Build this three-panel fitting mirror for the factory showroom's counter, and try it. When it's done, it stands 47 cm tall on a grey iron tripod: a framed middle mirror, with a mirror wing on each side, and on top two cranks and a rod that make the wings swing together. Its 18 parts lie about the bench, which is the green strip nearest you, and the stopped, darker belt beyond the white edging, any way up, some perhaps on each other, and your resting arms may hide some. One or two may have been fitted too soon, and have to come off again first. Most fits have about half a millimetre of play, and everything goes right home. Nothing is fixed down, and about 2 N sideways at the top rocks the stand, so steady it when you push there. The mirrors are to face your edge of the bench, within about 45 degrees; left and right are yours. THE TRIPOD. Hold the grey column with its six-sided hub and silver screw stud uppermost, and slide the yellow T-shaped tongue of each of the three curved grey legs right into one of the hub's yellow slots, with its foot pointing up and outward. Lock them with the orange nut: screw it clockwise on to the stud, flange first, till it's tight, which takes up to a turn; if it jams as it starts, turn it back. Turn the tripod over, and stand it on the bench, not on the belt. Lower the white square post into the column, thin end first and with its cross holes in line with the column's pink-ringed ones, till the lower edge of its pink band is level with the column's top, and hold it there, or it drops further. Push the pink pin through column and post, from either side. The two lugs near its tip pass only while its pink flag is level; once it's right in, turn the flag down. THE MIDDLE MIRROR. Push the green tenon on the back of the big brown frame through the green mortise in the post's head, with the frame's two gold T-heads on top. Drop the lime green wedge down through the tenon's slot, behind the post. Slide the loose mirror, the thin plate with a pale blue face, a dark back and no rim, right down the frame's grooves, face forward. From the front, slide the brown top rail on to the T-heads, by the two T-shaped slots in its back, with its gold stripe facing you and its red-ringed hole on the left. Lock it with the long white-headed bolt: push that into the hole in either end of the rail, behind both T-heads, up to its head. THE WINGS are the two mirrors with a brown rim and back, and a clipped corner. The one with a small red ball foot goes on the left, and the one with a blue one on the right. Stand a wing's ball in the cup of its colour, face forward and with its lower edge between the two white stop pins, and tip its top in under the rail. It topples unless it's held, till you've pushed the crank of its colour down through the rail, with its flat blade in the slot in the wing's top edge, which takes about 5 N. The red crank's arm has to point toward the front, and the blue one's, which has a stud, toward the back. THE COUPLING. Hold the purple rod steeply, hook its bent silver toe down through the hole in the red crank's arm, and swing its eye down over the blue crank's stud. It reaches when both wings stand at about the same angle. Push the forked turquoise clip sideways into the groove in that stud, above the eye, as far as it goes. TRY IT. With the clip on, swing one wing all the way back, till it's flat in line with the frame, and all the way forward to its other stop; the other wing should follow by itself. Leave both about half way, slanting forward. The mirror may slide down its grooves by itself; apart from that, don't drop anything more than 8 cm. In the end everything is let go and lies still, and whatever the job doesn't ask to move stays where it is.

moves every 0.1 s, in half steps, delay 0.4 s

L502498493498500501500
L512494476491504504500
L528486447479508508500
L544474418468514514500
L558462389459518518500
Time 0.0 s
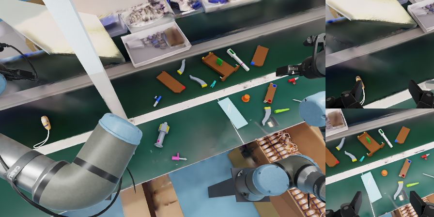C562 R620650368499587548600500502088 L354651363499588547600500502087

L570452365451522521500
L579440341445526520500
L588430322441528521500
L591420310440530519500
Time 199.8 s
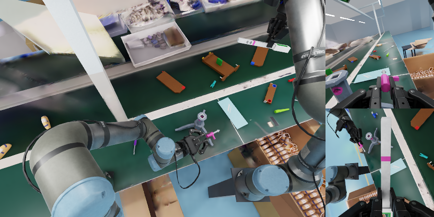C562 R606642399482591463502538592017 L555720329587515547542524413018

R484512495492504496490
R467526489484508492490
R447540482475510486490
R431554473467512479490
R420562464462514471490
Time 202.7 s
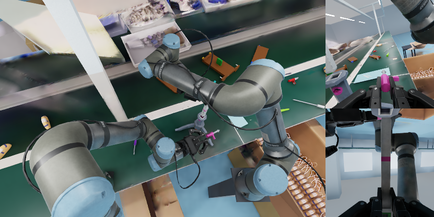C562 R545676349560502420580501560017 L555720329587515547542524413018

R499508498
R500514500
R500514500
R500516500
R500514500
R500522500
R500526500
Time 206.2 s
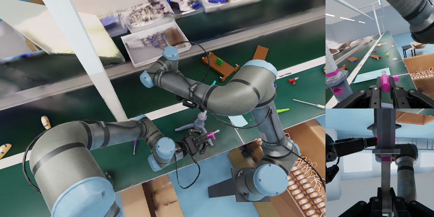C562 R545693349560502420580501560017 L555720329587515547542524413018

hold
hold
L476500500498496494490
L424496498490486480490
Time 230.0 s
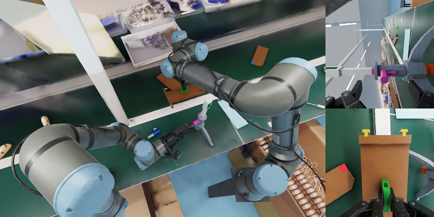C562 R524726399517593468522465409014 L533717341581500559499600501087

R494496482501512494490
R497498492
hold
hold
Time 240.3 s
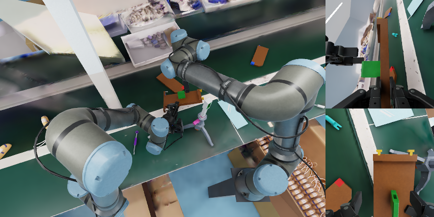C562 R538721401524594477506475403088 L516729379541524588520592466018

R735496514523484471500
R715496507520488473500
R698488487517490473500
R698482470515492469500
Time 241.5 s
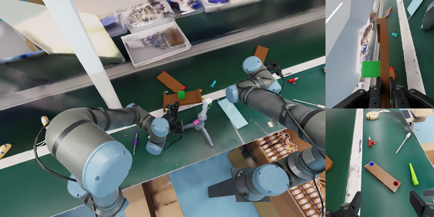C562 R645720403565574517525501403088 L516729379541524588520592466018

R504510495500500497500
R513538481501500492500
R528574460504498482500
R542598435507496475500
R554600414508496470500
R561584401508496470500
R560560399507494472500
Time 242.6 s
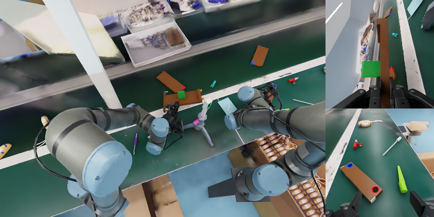C562 R658741384579556523528500404088 L516729379541524588520592466018

hold
hold
hold
hold
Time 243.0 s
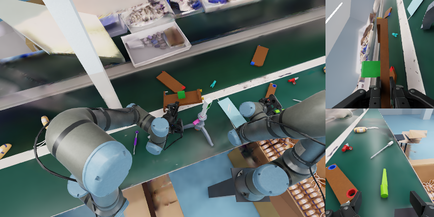C562 R662743377582551526530500405088 L516729379541524588520592466018

R510508503506500501460
R516518505510502503460
R521522505510502503460
R518522504504502502468
R518520504500500500484
R518522504500500500492
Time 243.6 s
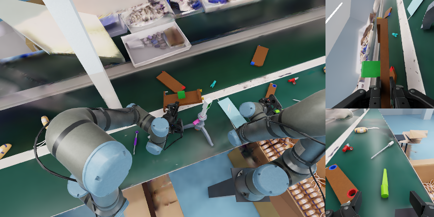C562 R664745377582550527530503405071 L516729379541524588520592466018

R516520505
R515518504
R514516505
R508510501500500500461
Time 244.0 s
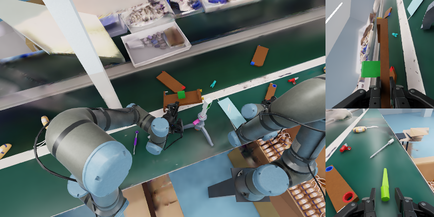C562 R667748378582551528529505405039 L516729379541524588520592466018

R503504500500500500461
R500500500500500500462
R500500500500500500478
R500500500500500500484
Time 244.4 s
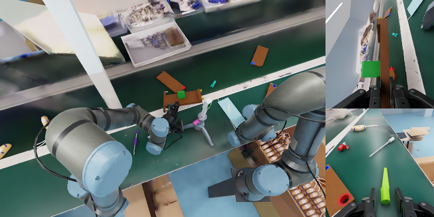C562 R669751379582551528529505405039 L516729379541524588520592466018

R500500500500500500484
R500500500500500500484
hold
hold
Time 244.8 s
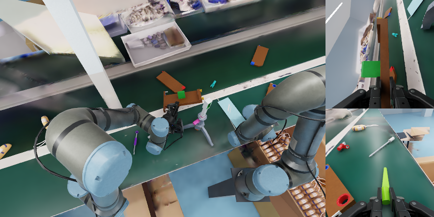C562 R669751379582551528529505405017 L516729379541524588520592466018

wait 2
R500488500
R500476500
R500466500
R500466500
R500466500
R500478500
R500490500
hold
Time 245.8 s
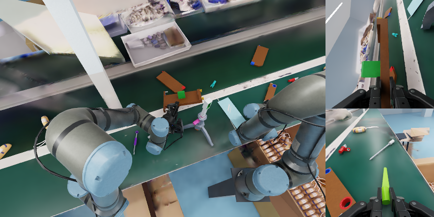C562 R669746379582551528529505405017 L516729379541524588520592466018

hold
hold
L516462495506502488490
L552368480519506459490
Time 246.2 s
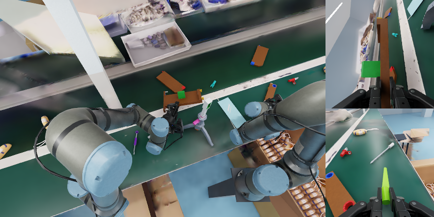C562 R669744378582551528529505405017 L516729379541524588520592466018

L586250448535514422490
L565300453527512438490
L553276427528518430490
L535280412524522428490
L530302419523520436490
L510386449510512463490
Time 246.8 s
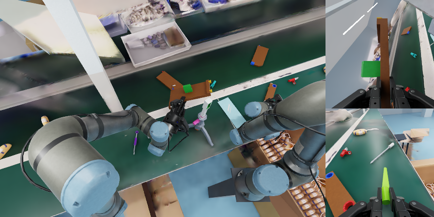C562 R669744378582551528529505405017 L527697373550494587549584478018

L501464482503504488490
L501468484503504490490
hold
hold
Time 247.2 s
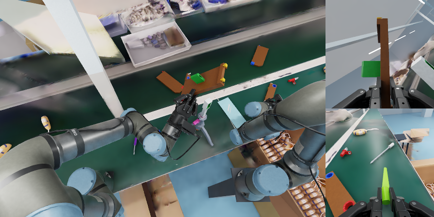C562 R669744378582551528529505405017 L531669361552468579572567480018

hold
hold
L510480483503506490490
L533434436508526470490
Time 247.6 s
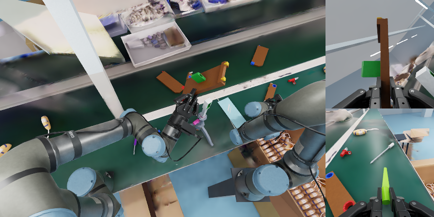C562 R669744378582551528529505405017 L532665359552465578574564480018

L554378374514550445490
L554346327518566430490
L535352321516566434490
L515394365511550455490
L503448433506524478490
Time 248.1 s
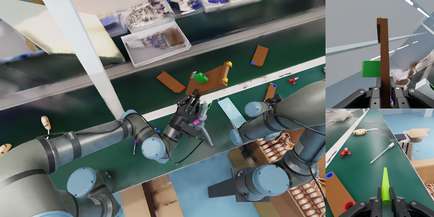C562 R669744378582551528529505405017 L536655350555454569580553472018

L500488483502506493490
hold
hold
hold
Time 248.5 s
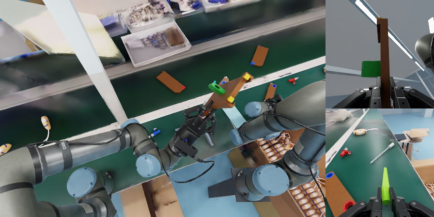C562 R669744378582551528529505405017 L541634325556431546580530449018

hold
L508524504494504502490
L525582514481516504490
L542658524460530507490
L547718527443538507490
L540736521436538504490
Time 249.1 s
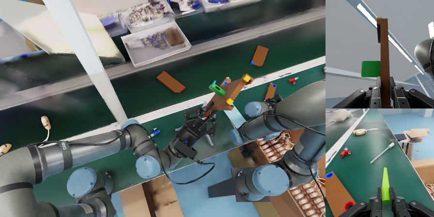C562 R669744378582551528529505405017 L541635325555431546580529448018

L524712512441530504490
L511646505458520501490
L503568500480508503490
L502518499
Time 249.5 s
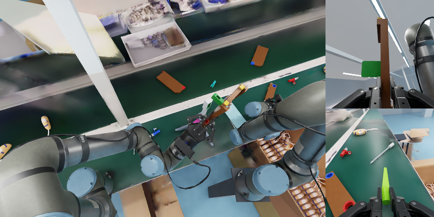C562 R669744378582551528529505405017 L548668329568448552567513427018

hold
hold
hold
R503500500498502501490
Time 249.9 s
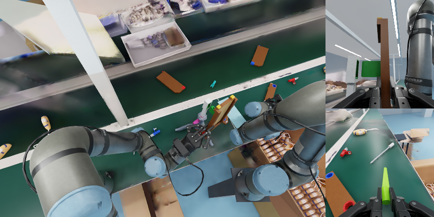C562 R669744378582551528529505405017 L550687329573459555560500420018

R510502497498506504490
R522502494496512508490
R538500487497518512490
R549496482496524515490
R560492474497532520490
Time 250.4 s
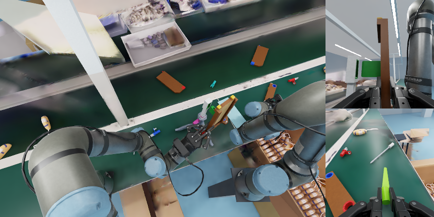C562 R669744378582551527528505404017 L550686329573459555560500420018

R566484464495536524490
R573472454496540525490
R576460442497542527490
R577450429498546528490
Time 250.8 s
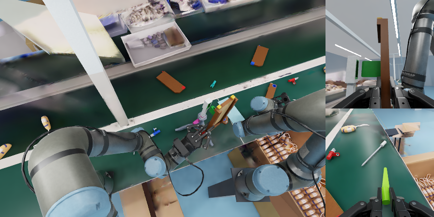C562 R677744375580559514514504401017 L550686329573459555560500420018

R573438417500548530490
R567426405501550529490
R558416393503550528490
R546412387503550528490
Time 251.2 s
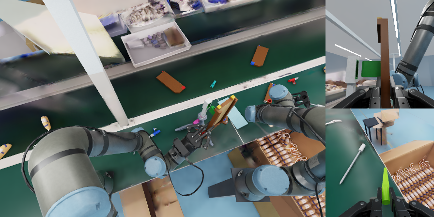C562 R691738365569572493488502401017 L550686329573459555560500420018

R534410384504546526490
R522410387506544525490
R510414391508540521490
R502422404506536518490
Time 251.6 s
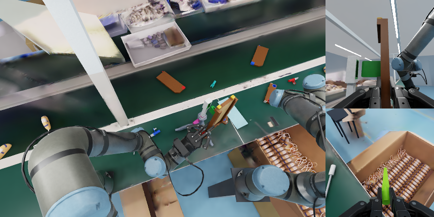C562 R702724347550583474458497409017 L550686329573459555560500420018

R494434418505528514490
R495450439503522510490
R495468462502514506490
R498486484502506503490
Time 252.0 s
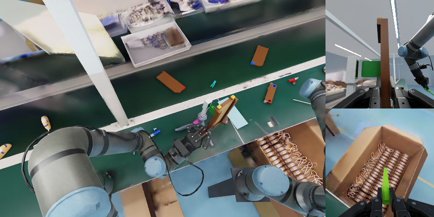C562 R704709327530590467436493423017 L550686329573459555560500420018

R498496497
hold
hold
hold
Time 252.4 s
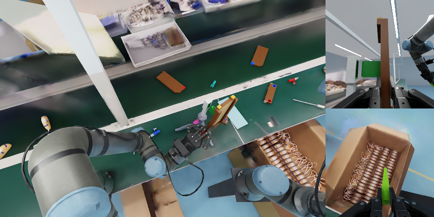C562 R703702319522591465429491430017 L550686329573459555560500420018

R489496518500498503490
R460488571504488512490
R410472642509476526490
R352456704514464539490
R289438733514458549490
